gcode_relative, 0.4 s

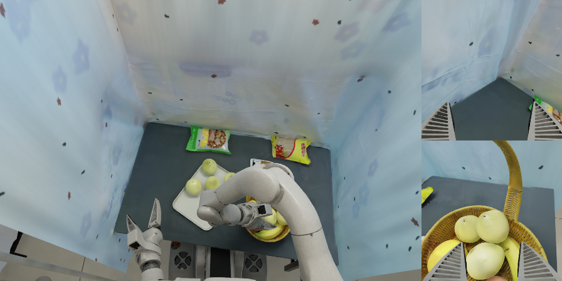R 331 -201 137, 21 -65 -73, -97 -21 -9, 83. L 306 318 236, 88 31 -37, 44 -83 34, 119. Camera -4 53 1374, 48 1 -87, 4 -100 1

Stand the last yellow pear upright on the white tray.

T1 G91 G1 X3.0 Y-9.3 Z-6.4 A-0.5 B-0.1 C0.4 S82.7
T2 G91 G1 X0.0 Y0.0 Z0.0 A0.0 B0.0 C0.0 S119.2
